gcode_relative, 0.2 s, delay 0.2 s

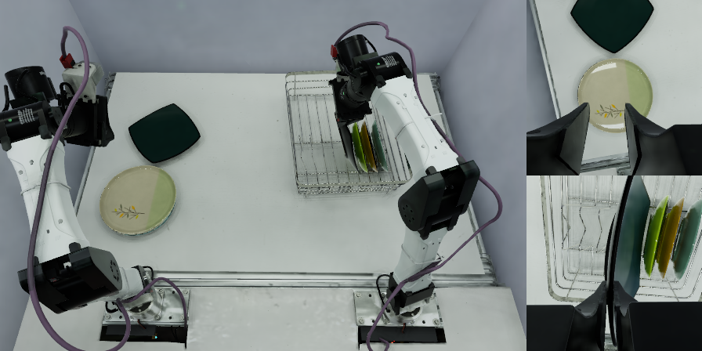R 402 -168 235, 43 7 -90, 17 -99 0, 6. L 307 378 308, 69 -13 -72, -18 -98 0, 36. Camera -164 16 962, 49 1 -87, 1 -100 0

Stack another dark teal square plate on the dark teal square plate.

T1 G91 G1 X-1.0 Y1.0 Z-0.5 A0.0 B0.1 C0.4 S0.0
T2 G91 G1 X0.0 Y0.0 Z0.0 A0.0 B0.0 C0.0 S36.0
